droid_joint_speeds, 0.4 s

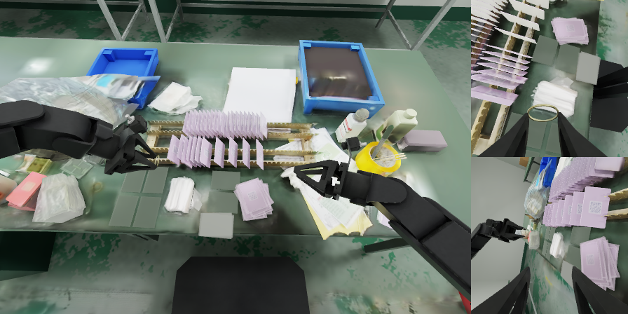R joints 5 41 26 -106 -98 4 34, 427 -128 178, 42 86 -29, 17 -39 -90, 45. L joints 57 -61 -90 92 55 -40 -20, 465 231 164, 6 -62 -78, -97 -22 9, 30. Torso joints 20. Base. Camera 217 24 618, 50 0 -87, 0 -100 0

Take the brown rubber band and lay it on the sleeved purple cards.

[-0.13, -0.23, 0.15, 0.00, -0.23, -0.03, 0.18, 0.54, -0.14, 0.14, 0.07, 0.04, -0.16, 0.03, 0.41, 0.75, 0.000, 0.000, 0.000, 0.000]
